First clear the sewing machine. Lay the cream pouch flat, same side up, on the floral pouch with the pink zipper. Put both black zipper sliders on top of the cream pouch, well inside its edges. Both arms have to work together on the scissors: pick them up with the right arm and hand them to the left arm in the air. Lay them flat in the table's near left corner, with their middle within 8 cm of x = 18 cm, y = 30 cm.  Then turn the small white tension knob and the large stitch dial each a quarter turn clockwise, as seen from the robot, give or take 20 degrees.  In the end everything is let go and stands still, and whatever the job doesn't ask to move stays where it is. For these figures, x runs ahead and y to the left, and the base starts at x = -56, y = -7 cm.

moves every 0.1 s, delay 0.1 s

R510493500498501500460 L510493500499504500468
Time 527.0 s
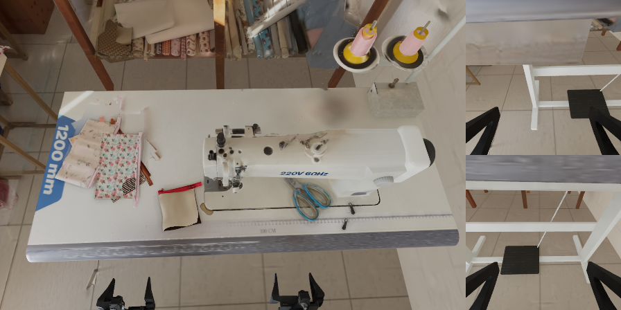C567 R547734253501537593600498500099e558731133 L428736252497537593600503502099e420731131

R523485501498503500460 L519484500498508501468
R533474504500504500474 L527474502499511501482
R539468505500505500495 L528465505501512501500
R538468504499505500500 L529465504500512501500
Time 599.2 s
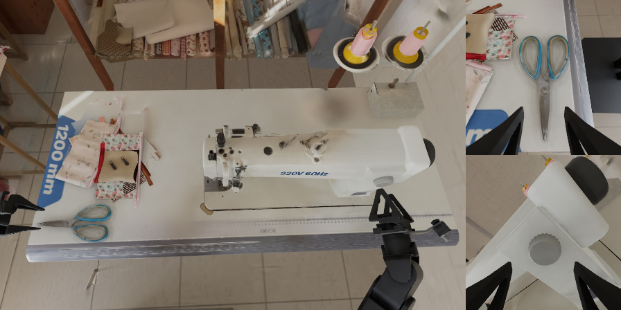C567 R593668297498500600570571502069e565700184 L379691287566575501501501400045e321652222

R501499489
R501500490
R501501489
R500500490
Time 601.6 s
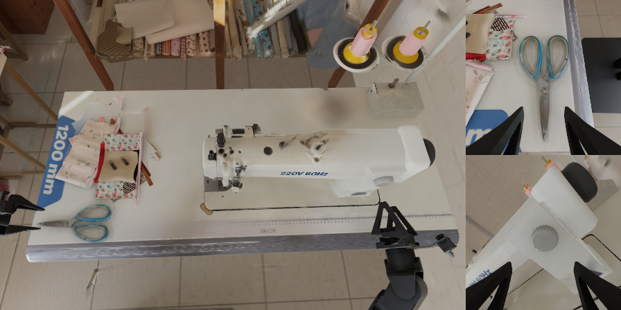C567 R593668290498500600571571502069e565701178 L379691287566575501501501400045e321652222

done
